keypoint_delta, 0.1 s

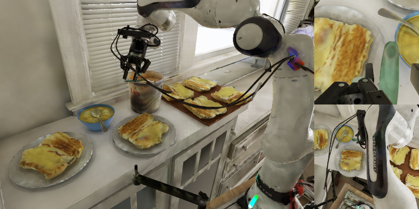R -110 333 792, -25 78 -57, -92 -1 39, 45. Camera 543, 1 50 86, 100 -2 0

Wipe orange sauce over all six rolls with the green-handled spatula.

R492463478494500503503499499
